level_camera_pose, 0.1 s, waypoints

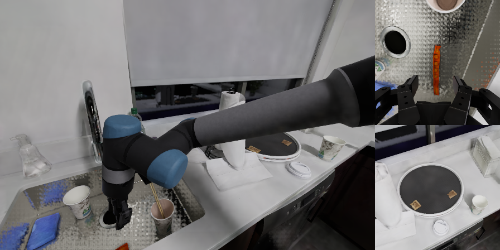R -188 427 286, -18 98 -4, 65 9 -76, 55. Camera 465, 2 42 91, 100 -4 0
R453607321482598496565509424055

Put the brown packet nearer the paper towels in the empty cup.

R460603332479598498569513429055
